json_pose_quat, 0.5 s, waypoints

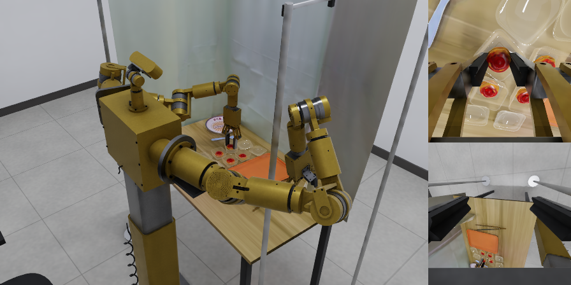R 280 -526 336, 28 2 -96, -96 0 -28, 91. L 538 195 38, 0 1 -100, 29 -96 0, 35. Camera -593 -1208 1284, 48 67 -56, 81 -59 0
{"right": {"position": [0.280, -0.526, 0.336], "rotation": [0.107, -0.701, 0.699, -0.094], "gripper": 0.091}, "left": {"position": [0.538, 0.195, 0.038], "rotation": [0.003, -0.989, -0.146, -0.002], "gripper": 0.035}}

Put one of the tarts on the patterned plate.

{"left": {"position": [0.539, 0.195, 0.067], "rotation": [-0.001, -0.989, -0.145, -0.006], "gripper": 0.031}}
